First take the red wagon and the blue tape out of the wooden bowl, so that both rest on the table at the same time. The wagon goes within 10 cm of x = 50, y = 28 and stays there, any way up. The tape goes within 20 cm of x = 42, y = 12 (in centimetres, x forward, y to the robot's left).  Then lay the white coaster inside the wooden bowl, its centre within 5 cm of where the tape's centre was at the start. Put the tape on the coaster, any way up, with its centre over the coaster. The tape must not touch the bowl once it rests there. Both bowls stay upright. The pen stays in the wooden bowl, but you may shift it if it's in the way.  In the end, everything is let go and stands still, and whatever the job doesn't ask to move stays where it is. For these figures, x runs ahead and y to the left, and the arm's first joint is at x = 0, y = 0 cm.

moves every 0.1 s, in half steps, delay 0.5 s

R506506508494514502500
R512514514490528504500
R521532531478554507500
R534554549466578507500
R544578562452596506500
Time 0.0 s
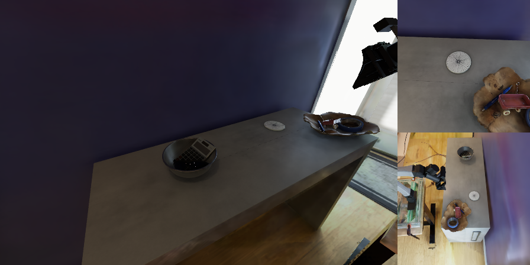C531 R636541391463568563586500551073

R556594560444608506500
R560598552440610504500
R560594544440612504500
R557592538440612502500
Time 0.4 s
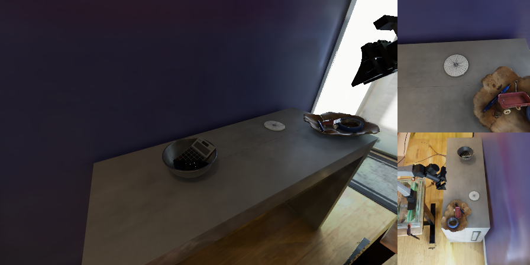C531 R636541396470569566593507536073

R557590530438612502500
R555590532440608502500
R553588534442604502500
R551594528452582500500
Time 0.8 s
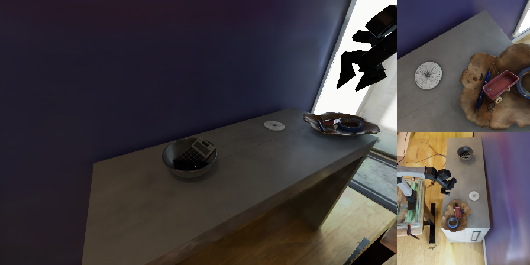C531 R641551410497582557598515484073

R547602520460562499500
R538594495466538497500
R525580485474522495500
R515556479480512497500
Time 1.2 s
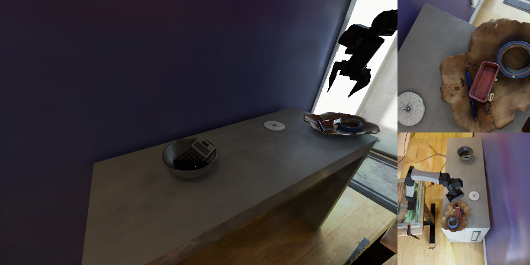C531 R647560423514593534575512435073

R509542478482508497500
R509540476482506497500
R509540476482504497500
R509540476482504497500
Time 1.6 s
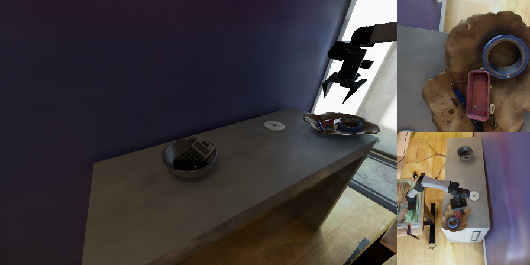C531 R652570429520596520557505418073

R509540476482504497500
R509540476482504497500
R509534478484502497500
R507522482490502498500
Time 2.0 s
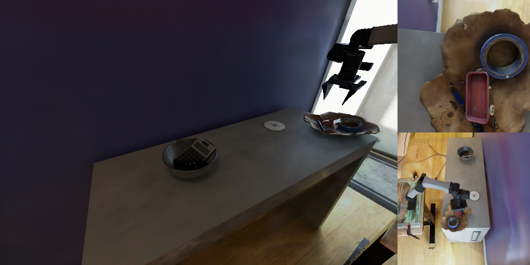C531 R652571429520596520556505417073

R504508490
hold
R498494502
R496494504
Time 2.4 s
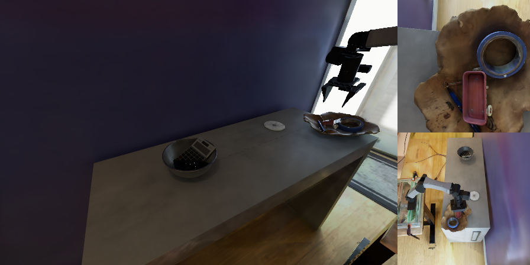C531 R653575428522597514555500417073

R496494504
R498494504
R498494504
R498494504
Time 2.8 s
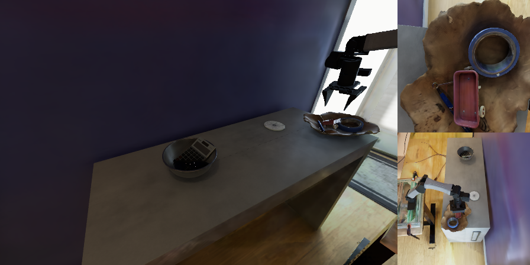C531 R654576426523597511554497416073

R498494504
R498494504
R498494504
R498494504
R498494504
R498494504
R498494504
R498494504
R501510516506498502500
R503524528510498502500
R513566534510498502500
R525600533508498500500
R531612525
R529606523502496500500
R519584517500496500500
R510572510496496500500
R506558500494496498500
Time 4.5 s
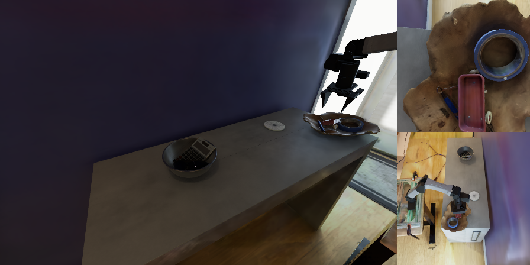C531 R655583428522597513554499416073

R504546494492496498500
R504540492492496498500
R504538492492496498500
R504538490492496498500
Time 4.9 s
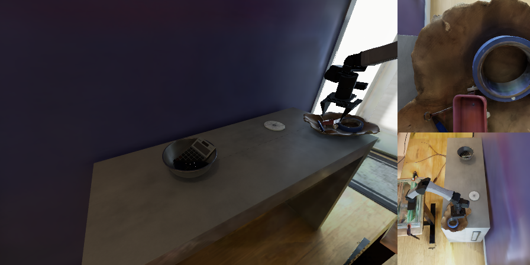C531 R659593431522596515553501415073

R506538490492496498500
R506534490492496498500
R504522492494498498500
R502506498
